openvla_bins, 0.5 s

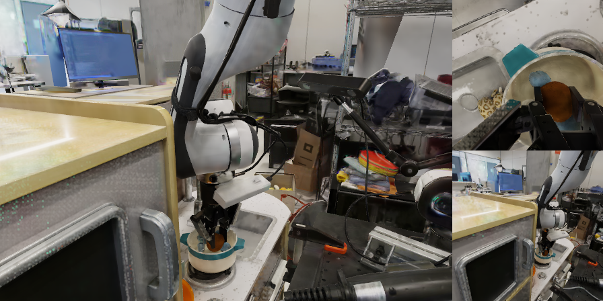R -21 220 745, 1 95 30, -75 21 -63, 34. Camera 515, 0 -95 -31

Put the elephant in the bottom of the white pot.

128 138 131 128 128 128 0
